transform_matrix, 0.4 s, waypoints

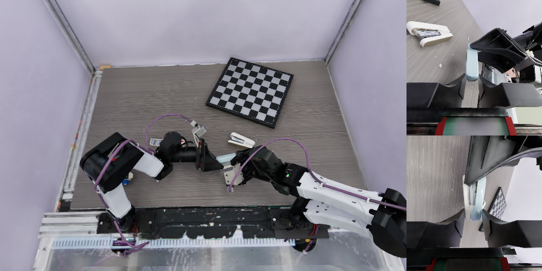R 198 -103 88, 46 63 -62, 68 19 70, 42. L 187 -34 83, 7 -98 -17, -68 -17 71, 29. Camera -176 -5 948, 48 3 -87, -1 -100 -4
right matrix: -0.562 0.685 0.464 0.198 0.753 0.191 0.630 -0.103 0.342 0.703 -0.623 0.088; gripper: 0.042
left matrix: 0.732 -0.678 0.069 0.187 -0.069 -0.175 -0.982 -0.034 0.678 0.714 -0.175 0.083; gripper: 0.029

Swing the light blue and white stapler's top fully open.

right matrix: -0.559 0.685 0.467 0.193 0.753 0.184 0.632 -0.107 0.347 0.705 -0.619 0.103; gripper: 0.062
left matrix: 0.732 -0.678 0.069 0.186 -0.068 -0.174 -0.982 -0.033 0.678 0.714 -0.174 0.084; gripper: 0.015
